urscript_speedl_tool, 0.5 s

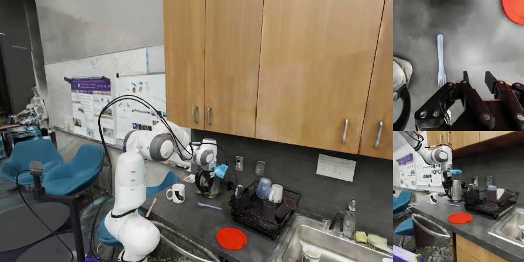R 74 642 1151, 1 100 3, -34 3 -94, 36. Camera 794, 0 22 98, 100 0 0

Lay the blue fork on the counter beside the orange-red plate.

speedl(in_tool([-0.058, -0.106, 0.024, 0.00, 0.00, -0.02]), a=5)
rq_move(153)
